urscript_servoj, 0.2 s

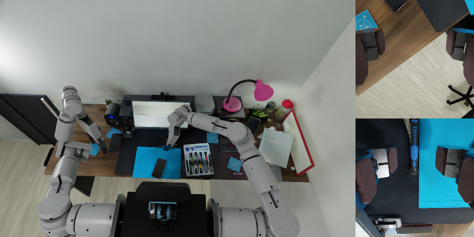R joints 1 106 146 45 127 -54 -38, 550 55 50, 1 29 -96, -100 7 1, 68. L joints -149 -73 112 -105 -70 149 -22, 436 449 219, -10 -1 -99, -64 -76 7, 102. Camera -104 -39 1334, 57 1 -82, 3 -100 1
servoj([0.0177, 1.8517, 2.5488, 0.7831, 2.2230, -0.9359, -0.6623]) # right
rq_move(83) # right
servoj([-2.6050, -1.2663, 1.9618, -1.8325, -1.2160, 2.6057, -0.3921]) # left
rq_move(0) # left

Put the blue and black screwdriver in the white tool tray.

servoj([0.0163, 1.8446, 2.5496, 0.7927, 2.2243, -0.9233, -0.6663]) # right
rq_move(175) # right
